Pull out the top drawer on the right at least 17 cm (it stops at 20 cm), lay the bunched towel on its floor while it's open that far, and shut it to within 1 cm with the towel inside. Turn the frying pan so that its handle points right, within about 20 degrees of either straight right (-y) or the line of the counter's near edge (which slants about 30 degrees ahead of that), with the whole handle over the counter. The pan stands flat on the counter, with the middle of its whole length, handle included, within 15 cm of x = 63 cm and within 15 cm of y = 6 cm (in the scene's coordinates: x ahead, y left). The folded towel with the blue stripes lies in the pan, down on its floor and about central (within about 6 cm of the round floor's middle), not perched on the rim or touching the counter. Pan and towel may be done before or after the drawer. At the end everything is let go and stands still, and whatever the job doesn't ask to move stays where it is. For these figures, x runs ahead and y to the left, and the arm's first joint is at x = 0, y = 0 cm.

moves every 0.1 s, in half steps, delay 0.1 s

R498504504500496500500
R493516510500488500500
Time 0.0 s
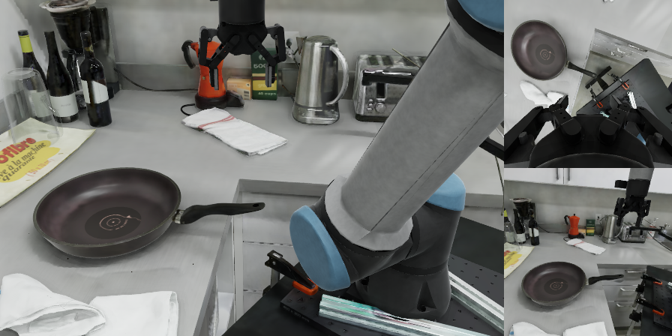C530 R493568443500600499598501518085

R483534518500474500500
R474558527500460500500
R463584535500442500500
R457608538500428500500
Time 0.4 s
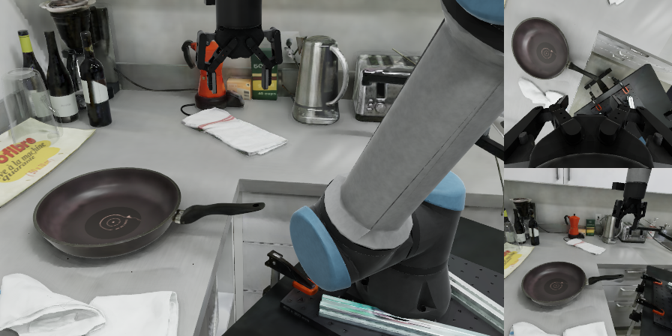C530 R491572446499600499596501530085

R451626540500416500500
R449642536500406500500
R450650530500400500500
R452656522501398498500
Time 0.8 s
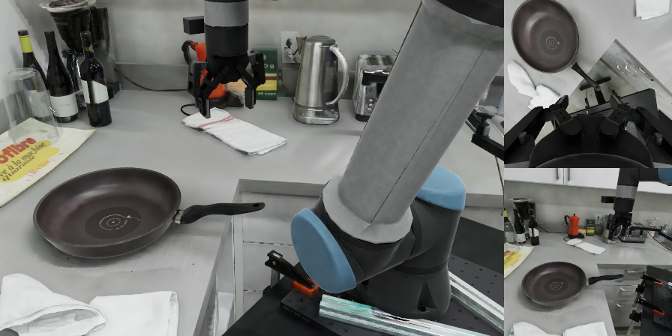C530 R485587451499600499579501561085

R457654513501398498500
R463648505501402498500
R470638497500410500500
R477622492500420500500
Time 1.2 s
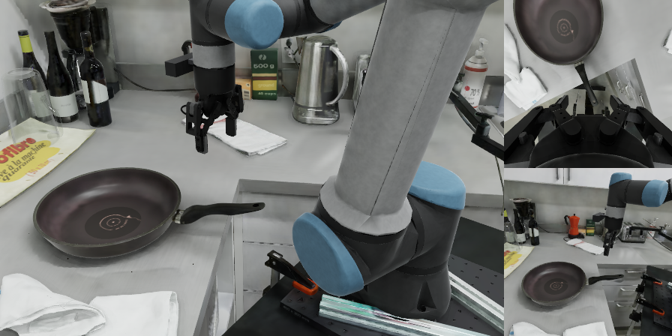C530 R480602453500600500552500586085

R485600490500434500500
R491574488500452500500
R495550488498468499500
R499530490498482499500
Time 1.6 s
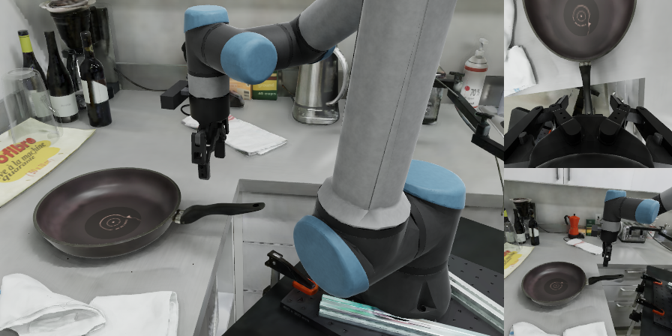C530 R477615453499600500523500597085

R499518493498490499500
R501512494
R501508494
R503506495
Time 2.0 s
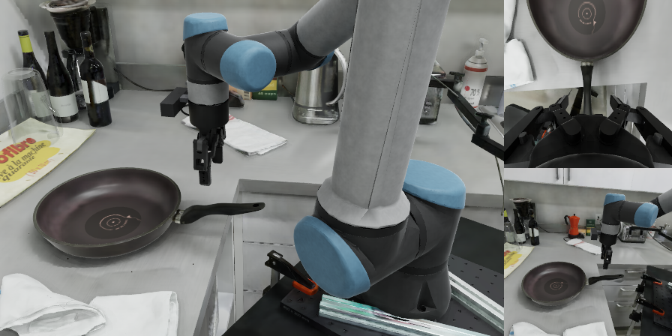C530 R477617452500600500519500598085

R503506495
R502504496
hold
hold
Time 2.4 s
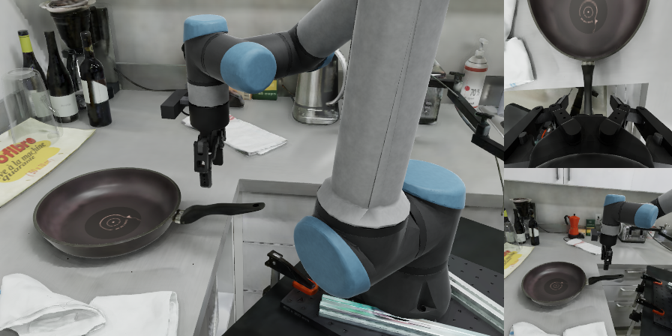C530 R477617452500600500519500598085

hold
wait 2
R500510500500500500473
R500522500500500500473
R500534500501500498473
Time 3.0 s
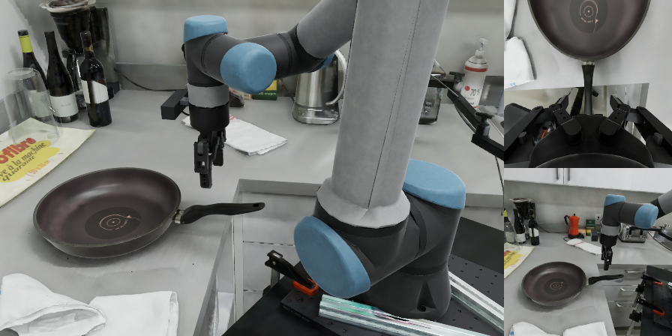C530 R477618452500600500519500598085

R500542500
R500546500501500498487
R500548500
R501544498
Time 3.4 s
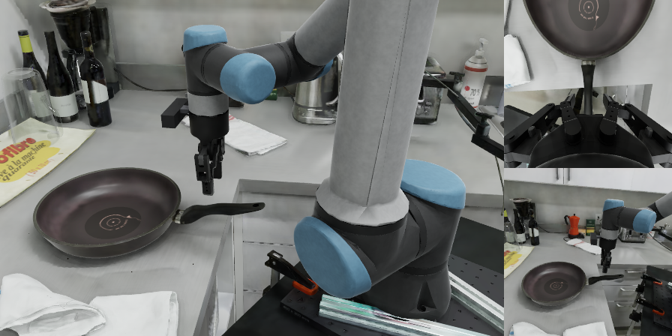C530 R477622452500600500519500598058

R501542498
R501540498
R500538500
R500534500
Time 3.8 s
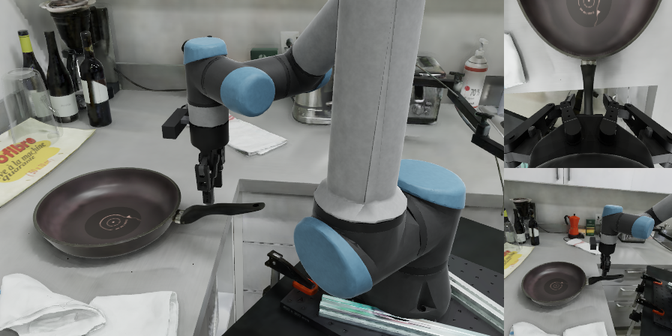C530 R477628451500600500519500598058

R500532500
R502528501
R502526501
R502524501
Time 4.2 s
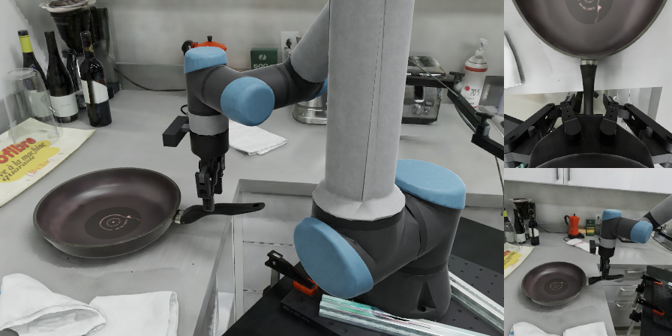C530 R477631451500600500519500598058

R502522501
R502520501
R502518501
R502516501
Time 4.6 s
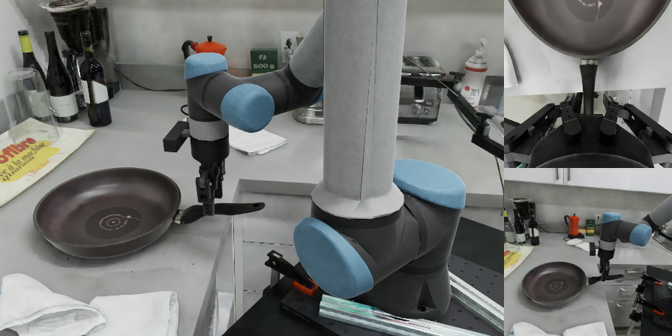C530 R477634451500600500519500598058

R502514501
R502512501
R502512501
R502510501
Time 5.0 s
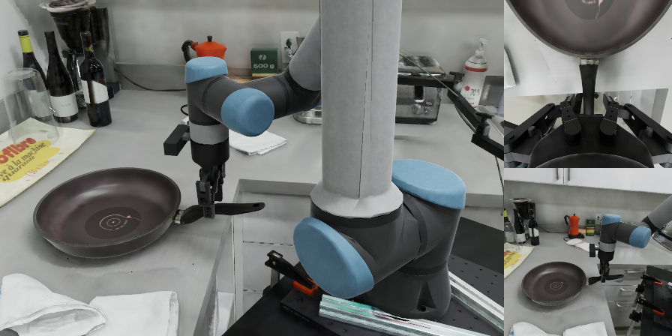C530 R477636451500600500519500598058

R502510501
R502510501
R502508501
R502508501
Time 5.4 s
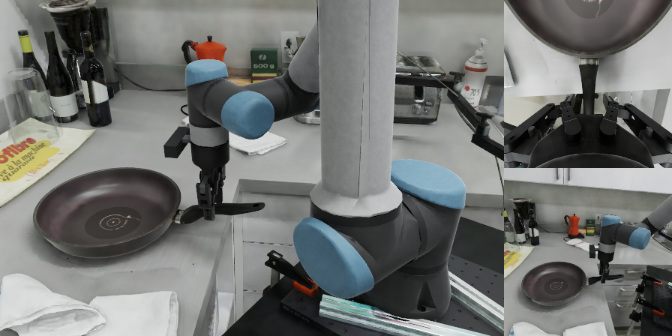C530 R477637451500600500519500598058

R502508501
R502508501
R502508501
R502508501
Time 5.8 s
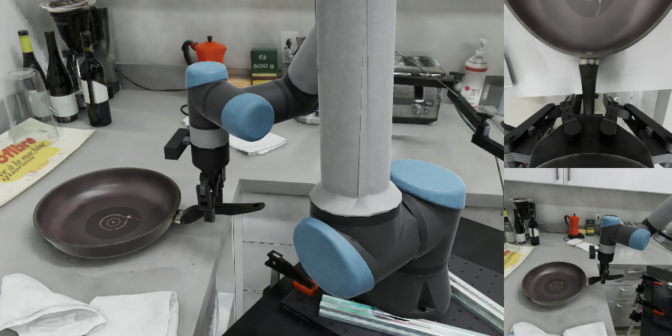C530 R477638451500600500519500598058

R502510501
R502508501
R502506501500500500460
R502502501500500500460
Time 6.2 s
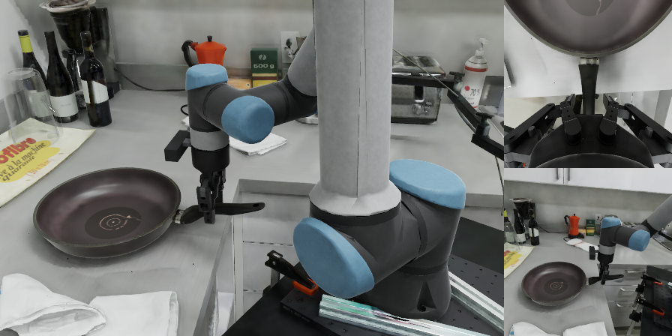C530 R477639451500600500519500598058

R502502501500500500460
R499500502
R499500502500502500460
R499500502500502500471
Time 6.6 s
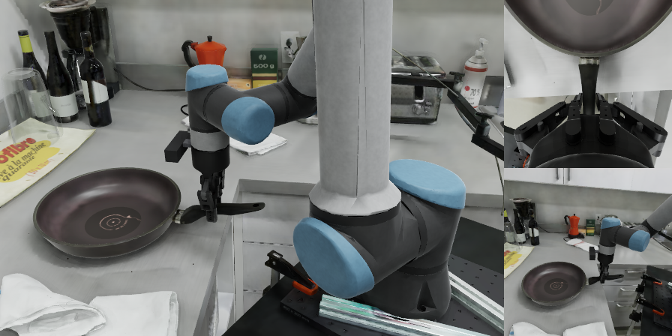C530 R477639451500600500519500598027

R499500502500502500475
R501500503500500500475
R501500503502500501475
hold
hold
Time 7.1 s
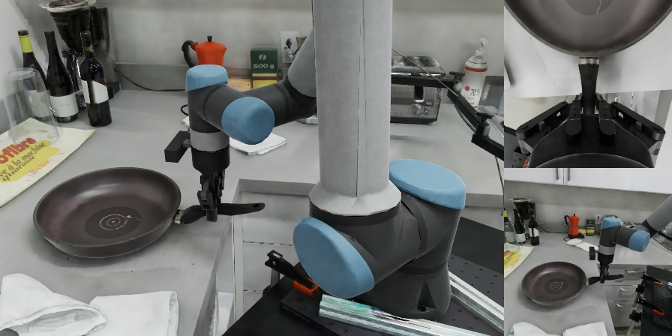C530 R477639451500600500519500598025

hold
hold
hold
hold
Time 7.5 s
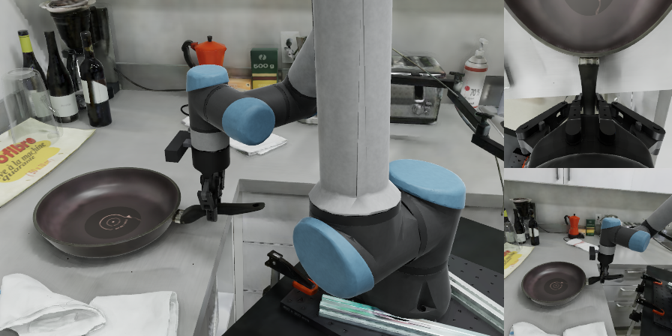C530 R477639451500600501519500598025

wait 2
R501498510498494499490
R504498522498488499490
R504498534498482499490
R505498541498480499490
R504496548498478499490
R502496542500480500490
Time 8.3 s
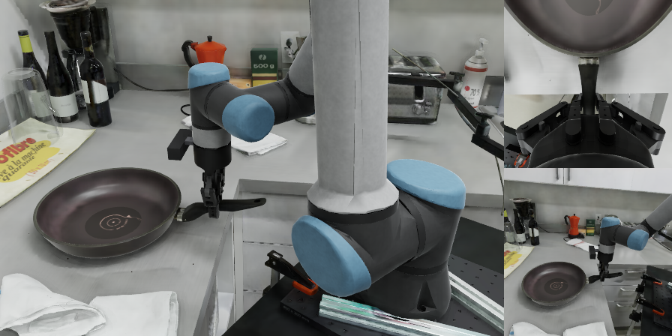C530 R478639455500600500513500599025

R501496544500478500490
R499498545500478500490
R498498546500476500490
R497498548500476500490
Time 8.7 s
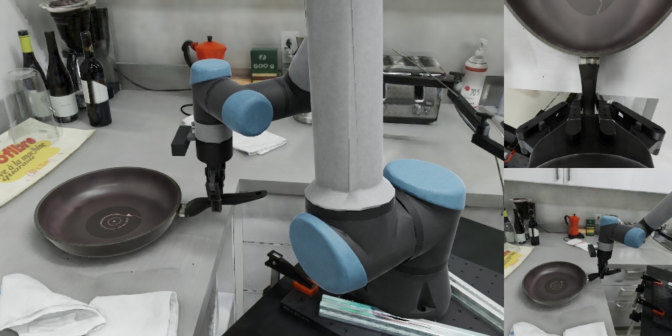C530 R479639461501600500503500600025

R498498551500476500490
R498498546500478500490
R495498547500478500490
R493498546500478500490
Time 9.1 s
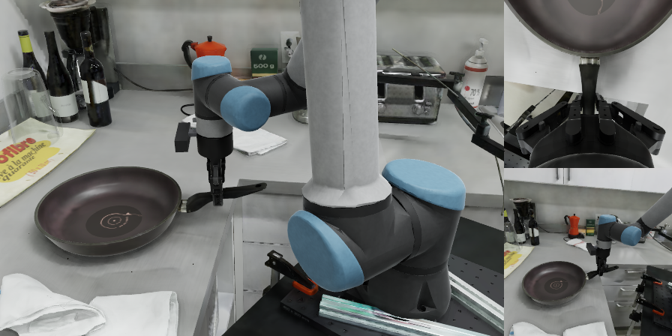C530 R479639466501600500494500600025

R492498548500476500490
R490498549500476500490
R490498549500476500490
R491498547500478500490
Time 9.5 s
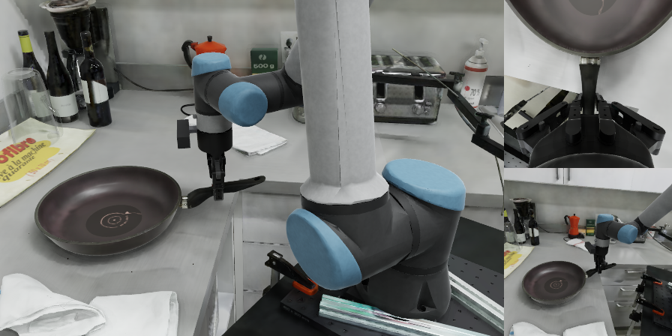C530 R478639471501600500485500599025

R489498546500478500490
R487498545500478500490
R486498547500476500490
R483498548500476500490
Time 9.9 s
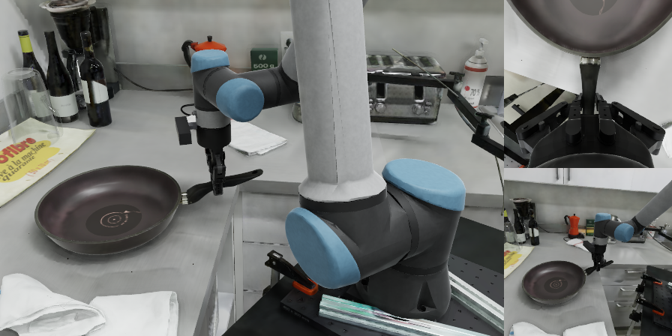C530 R477639477501600500475500597025

R483500548500476500490
R483500543499478502490
R483500545499478502490
R481498544499478502490
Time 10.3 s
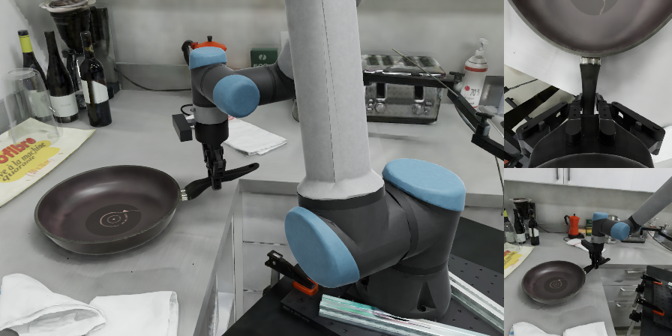C530 R475639483501600500466500594025

R478498545500476500490
R476498544500476500490
R475498546500476500490
R477498542500478500490
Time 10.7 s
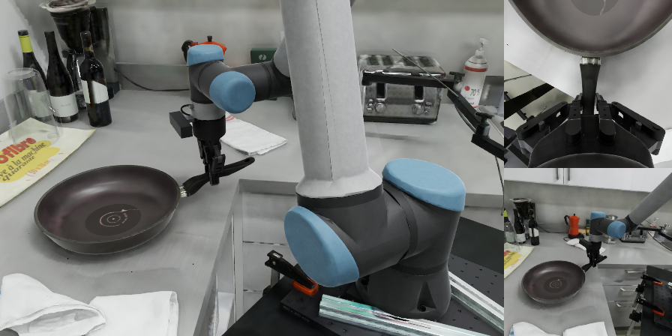C530 R473639488501600500457500590025

R475498541500478500490
R474498540500478500490
R474498540498476499490
R471500541498476499490
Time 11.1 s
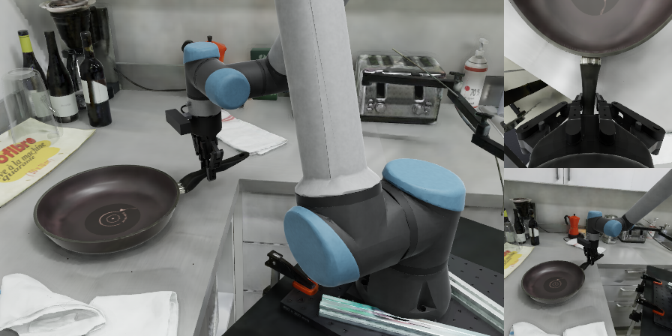C530 R471639493501600500450500587025

R471500541500474500490
R471500537500476500490
R469500536500476500490
R468498535500476500490
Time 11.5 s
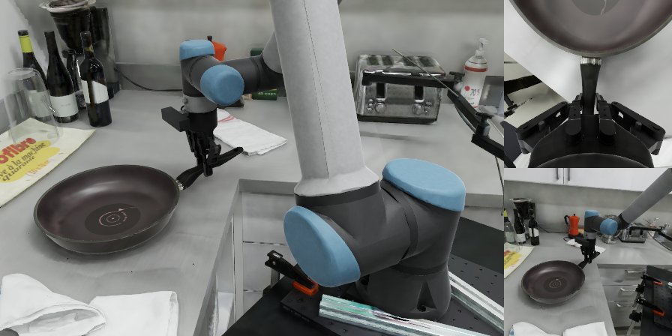C530 R468639498501600500441500581025

R465498536500476500490
R463498535500476500490
R463498535500476500490
R465500531500478500490
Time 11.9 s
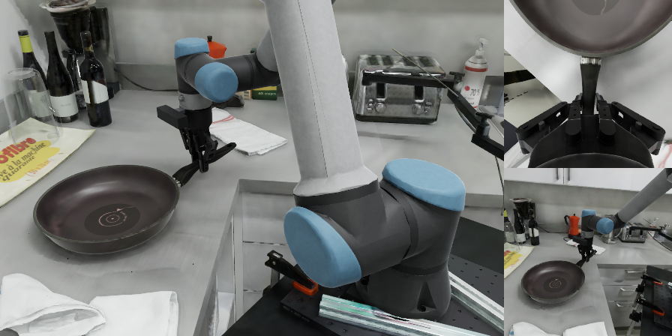C530 R464639503501600501433500575025

R465500531499478502490
R463500530499476502490
R461500531499476502490
R459502530500476500490
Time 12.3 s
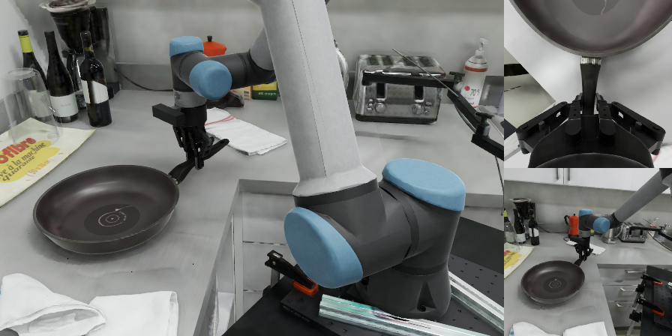C530 R461639506501600500428500569025

R456502531500476500490
R460502528500478500490
R469500520498482499490
R478500511498488499490
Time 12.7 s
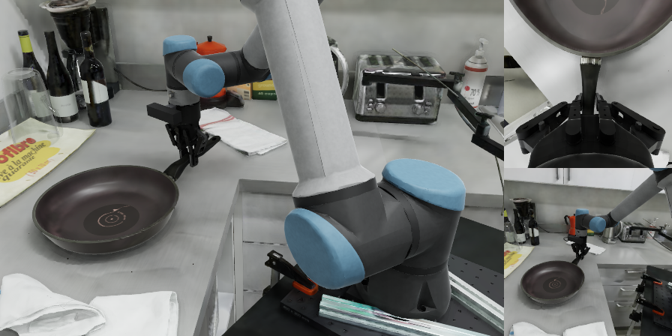C530 R457639510500600501422500562025

R486500506498492499527
R490500501500496500527
R494500499500498500527
R495500497500498500527
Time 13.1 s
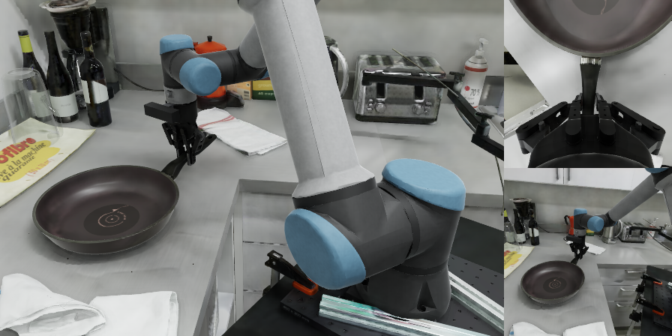C530 R455639511501600500419500559028

R495500497500498500520
R496500498500500500505
hold
hold
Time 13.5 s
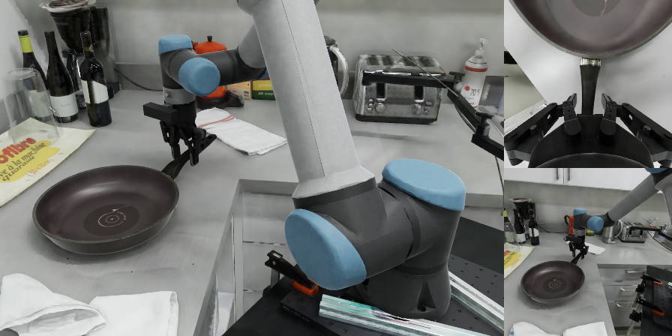C530 R454639511501600500419500558052

hold
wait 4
R502488501500500500533
R502476501500500500533
R502464501500500500533
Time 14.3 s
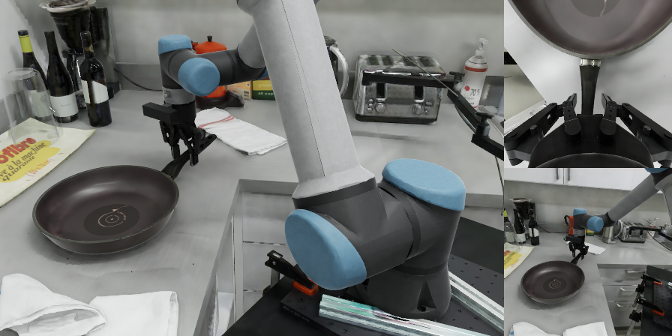C530 R454639511501600500419501559052

R501454503500500500533
R501448503500500500519
R500446504
R500452504
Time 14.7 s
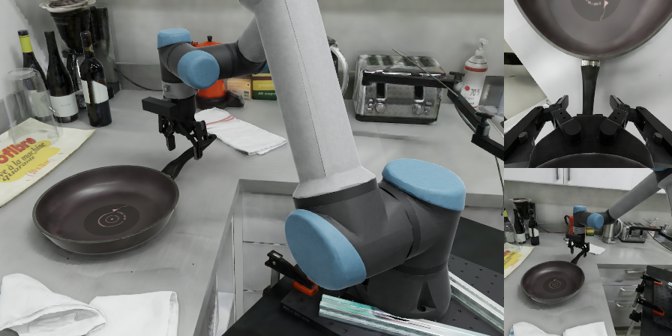C530 R454634511501600500419501559085

R500452504
R501452503
R501448503
R501446503
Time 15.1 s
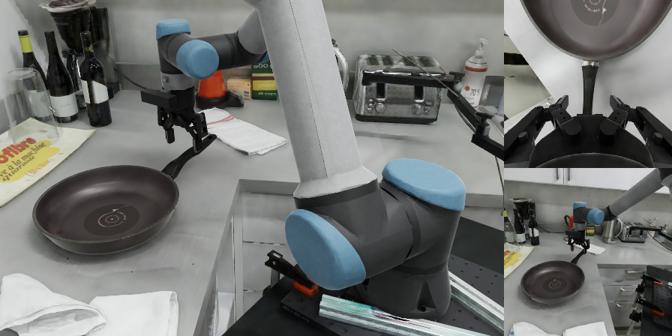C530 R454630511501600499419501559085

R501444503
R501444503
R501452503
R500464504
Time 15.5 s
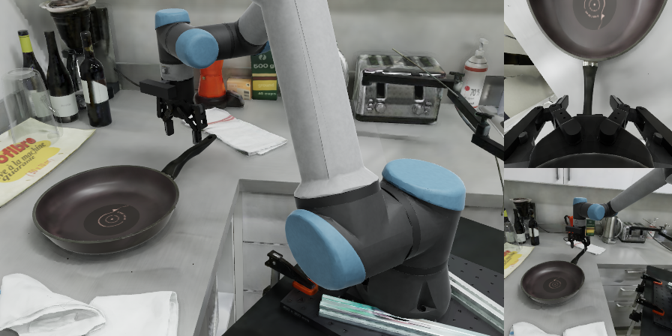C530 R454624511501600499419501559085

R500474504
R500484504
R501488503
R501490503
